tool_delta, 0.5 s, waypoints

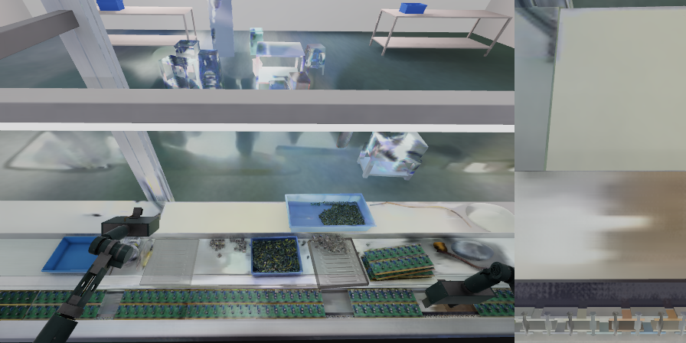R 651 882 236, 0 100 0, 100 0 0, 80. L -424 741 495, -3 66 75, 100 3 1, 80. Base. Camera 893, 1 70 71, 100 -1 0

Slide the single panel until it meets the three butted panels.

R504478505500500500500 L500500500 B500500500
